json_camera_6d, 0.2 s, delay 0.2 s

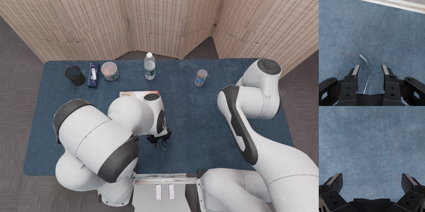R 317 10 877, -1 39 92, -10 92 -39, 85. L 6 200 1063, 12 73 67, -96 25 -11, 30. Camera 1109, 1 -35 -94
{"right": {"position": [0.317, 0.010, 0.877], "rotation": [0.995, 0.098, -0.027, -0.101, 0.916, -0.389], "gripper": 0.085}, "left": {"position": [0.006, 0.200, 1.063], "rotation": [0.246, 0.630, -0.737, -0.962, 0.250, -0.107], "gripper": 0.030}}

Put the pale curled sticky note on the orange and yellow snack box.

{"right": {"position": [0.317, 0.010, 0.877], "rotation": [0.995, 0.098, -0.027, -0.101, 0.915, -0.389], "gripper": 0.085}, "left": {"position": [0.009, 0.204, 1.076], "rotation": [0.240, 0.635, -0.734, -0.964, 0.242, -0.106], "gripper": 0.018}}
